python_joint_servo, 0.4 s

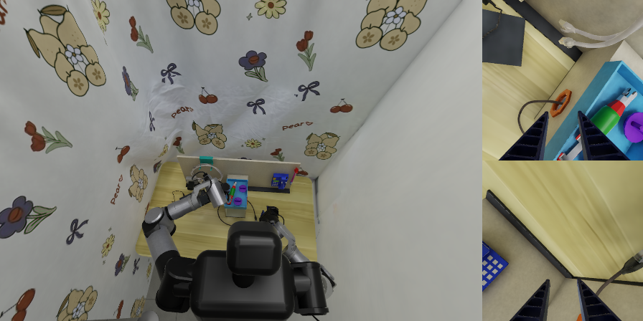R joints -11 -27 35 -121 9 71 87, 411 -137 88, 67 -2 -74, -57 63 -53, 32. L joints -61 44 -46 -106 47 91 -13, 459 113 182, 42 0 -91, 57 -77 27, 35. Camera -82 22 1413, 52 -1 -85, 2 -100 2
right.servo_j([-0.198, -0.468, 0.616, -2.106, 0.155, 1.245, 1.517])
right.gripper.move(0.032)
left.servo_j([-1.063, 0.769, -0.807, -1.842, 0.827, 1.592, -0.225])
left.gripper.move(0.035)

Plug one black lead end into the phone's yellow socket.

right.servo_j([-0.175, -0.438, 0.643, -2.096, 0.102, 1.248, 1.858])
left.gripper.move(0.036)
